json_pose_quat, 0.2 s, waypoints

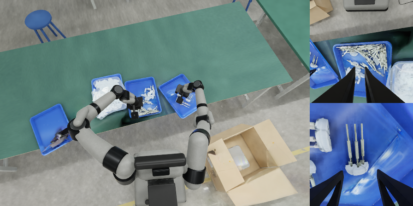R 548 -210 30, 16 17 -97, 41 89 22, 55. L 381 106 204, -5 -19 -98, -2 98 -19, 15. Camera -49 16 1284, 39 -2 -92, -7 -100 -1
{"right": {"position": [0.548, -0.210, 0.030], "rotation": [0.062, 0.217, 0.969, 0.100], "gripper": 0.055}, "left": {"position": [0.381, 0.106, 0.204], "rotation": [0.026, 0.006, -0.995, 0.094], "gripper": 0.015}}

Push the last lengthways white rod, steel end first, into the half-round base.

{"right": {"position": [0.538, -0.217, 0.066], "rotation": [0.057, 0.220, 0.969, 0.094], "gripper": 0.056}, "left": {"position": [0.382, 0.106, 0.204], "rotation": [0.028, 0.005, -0.995, 0.093], "gripper": 0.017}}
